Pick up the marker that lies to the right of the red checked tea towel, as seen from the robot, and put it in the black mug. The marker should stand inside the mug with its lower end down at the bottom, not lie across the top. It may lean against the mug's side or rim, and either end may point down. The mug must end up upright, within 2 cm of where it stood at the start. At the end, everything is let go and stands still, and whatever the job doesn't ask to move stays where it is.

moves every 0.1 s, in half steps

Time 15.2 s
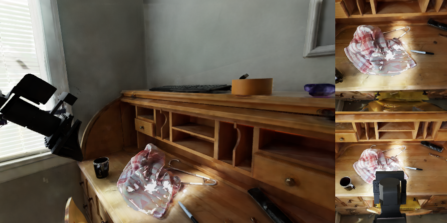C510 R433554370559564549563501422074

R527504505488490496495
R554508511476482491495
R579516515466474486494
R587528513459468486500
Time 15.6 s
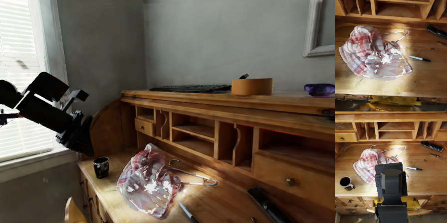C510 R442554372560566546568490427065

R584536509460464488492
R584534509460462488500
R557526506470470491500
R555532507470470491496
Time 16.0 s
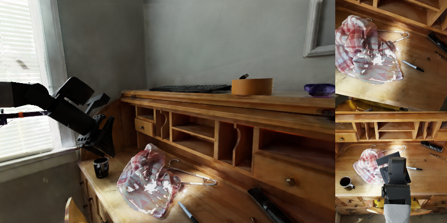C510 R455557374558569543576474441058

R559538505470468493500
R554536505473472495500
R558546501472472497500
R560550503469468496500
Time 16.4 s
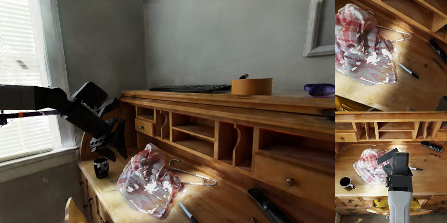C510 R465561375556572542581464454053

R554542505473472496500
R558552501472470497492
R559558499472468497492
R552554499474470498500
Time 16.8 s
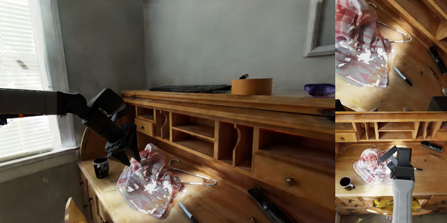C510 R476566376554574540584455470045

R554562496472470499496
R556566498472468499495
R552562499475468500500
R554570496475468500496
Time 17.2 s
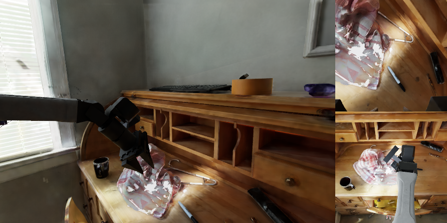C510 R486573376551576539585450487039

R553576495473466501494
R547572495475468500500
R549580494475466500496
R548584492473466503495
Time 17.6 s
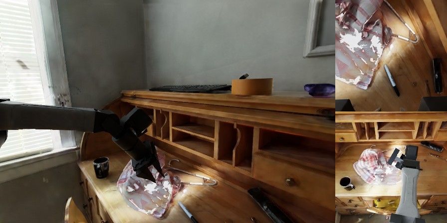C510 R495581376548579538584446504030

R546580493475468502500
R542584492477468501500
R532584489478468503500
R526576491480472505500
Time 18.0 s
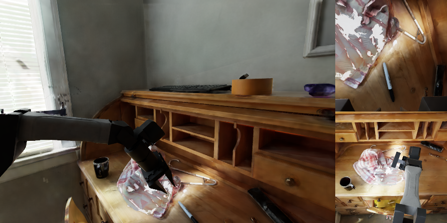C510 R504590375545581536581445521032

R523568492484476503500
R514560493487478505500
R509556495489482506500
R509550495491484505500
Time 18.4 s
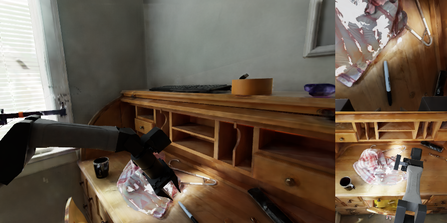C510 R508595374544583536578445531032

R504548494492488507500
R502548493492488507500
R502548493492490507500
R499550492492490509500
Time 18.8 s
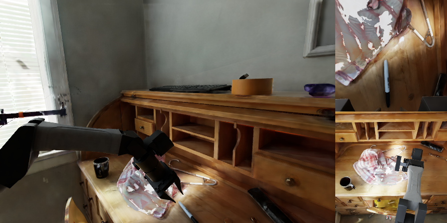C510 R510597374543583536575445536032

R498548494492492509500
R497548492495494510500
R494544494495494510500
R491540492495496510500
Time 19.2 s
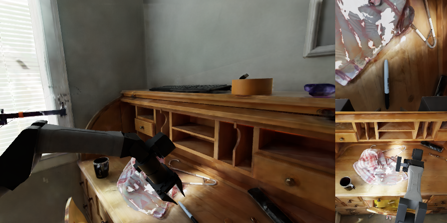C510 R511598374543583536574445538032

R489538493495496510500
R489538493498498511500
R489538493498498511500
R489538493498498511500
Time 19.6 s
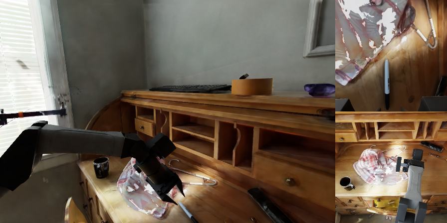C510 R511599374542583536574446539032

R489534493497498510500
R490524495496500508500
R493510498
hold
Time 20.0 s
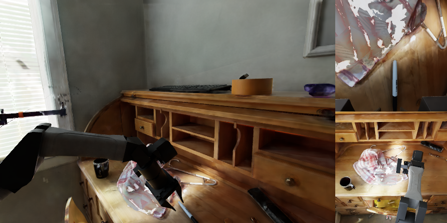C510 R509603373538586535577450540032

hold
R501498502
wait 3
R502510525501498497490
R503518546502498495490
R505522547
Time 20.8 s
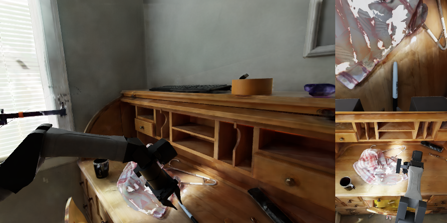C510 R509605375538586535576450541022

R507522544
R513518532
R521512518502502495500
R525510512502504493500
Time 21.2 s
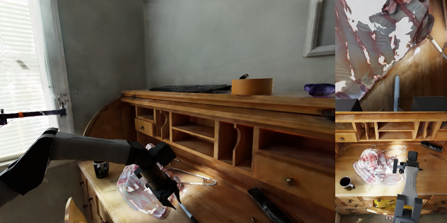C510 R509609380537586536575450542022

R524514513502504495500
R520516510
R520516508
R513510506
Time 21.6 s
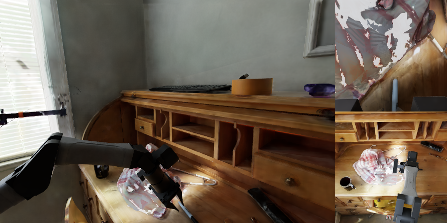C510 R512612381538585536575449542022

R513508506
R513506506
R513506506
R508508506
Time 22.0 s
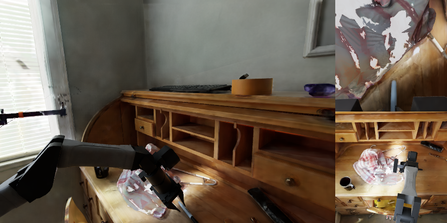C510 R513613382538585537575448541022

R508510506
R506508506
R506504504
R503502503
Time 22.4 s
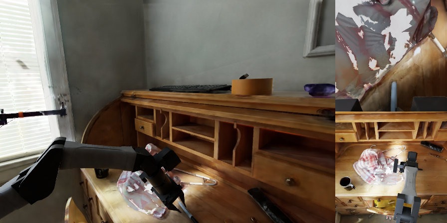C510 R514615382538585537575448541022

R503500503
hold
hold
hold
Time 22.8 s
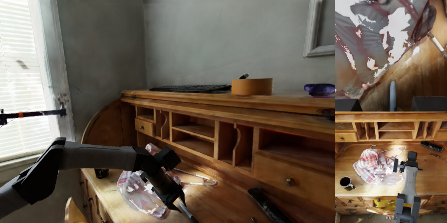C510 R514614382539585536575448540022

hold
hold
R501502504
R503504503
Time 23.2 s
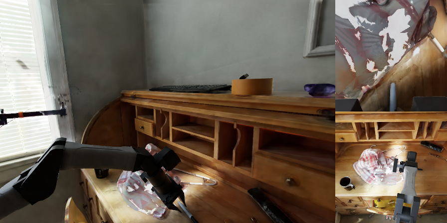C510 R514615383539585536575448540022

R503506503
R501508502
R501508502
R501508502
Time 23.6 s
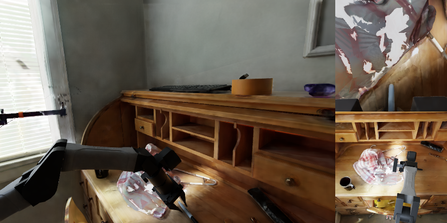C510 R515615383540584536575447540022

R500500500
R500500500500500500500
hold
hold
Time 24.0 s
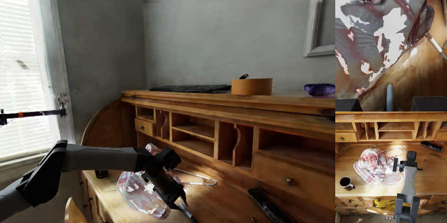C510 R515615384540584536575447540022

hold
R497506499
R497510499
R497512499500500500495
R497514499500500500495
R497512499500500500493
R497508499
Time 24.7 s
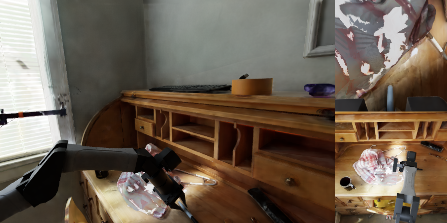C510 R515616384541584536575447540013

R497510499
R497506499
R497506497
R497506497
R497506497501500502489
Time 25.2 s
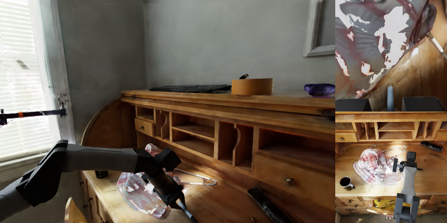C510 R515616384541584536575446540009

R497506499501500502489
R495506498501500502492
R495506498499500503492
R495506498499500503492
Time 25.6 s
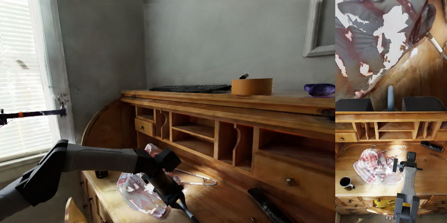C510 R516616384542583536574446539008

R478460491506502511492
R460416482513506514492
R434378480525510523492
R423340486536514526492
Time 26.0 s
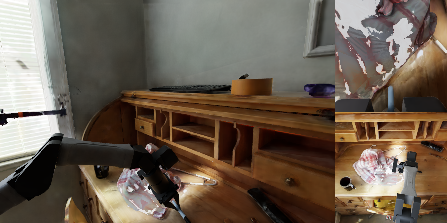C510 R508612382533586539581453535008

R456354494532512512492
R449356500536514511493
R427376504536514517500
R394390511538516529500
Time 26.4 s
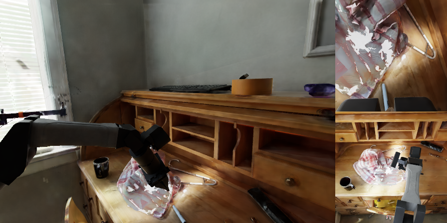C510 R499593382531582549587455521000

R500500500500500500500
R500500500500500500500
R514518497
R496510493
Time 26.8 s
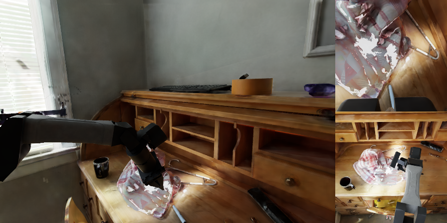C510 R496593381528582550589458519000

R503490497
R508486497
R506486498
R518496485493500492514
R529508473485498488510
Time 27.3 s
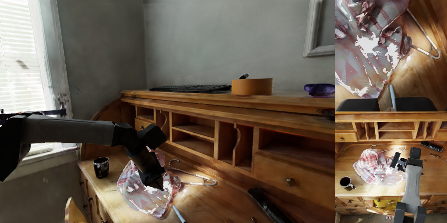C510 R496594381529582549588457520007

R538520462476496485521
R541528459471496484508
R542530456472496486507
R539524459476496487507
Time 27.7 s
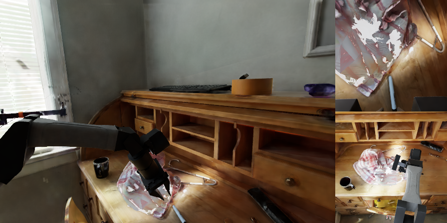C510 R500598376532586541586456527024

R535512465479496488507
R530506471483498489505
R528502478486498490500
R523504480487498492500
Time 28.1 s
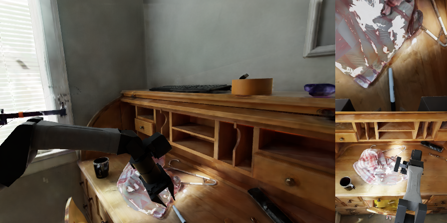C510 R502600373534587534584455531031

R523506480489498493500
R523508480489498493500
R521506482490498495500
R520504485492498494500
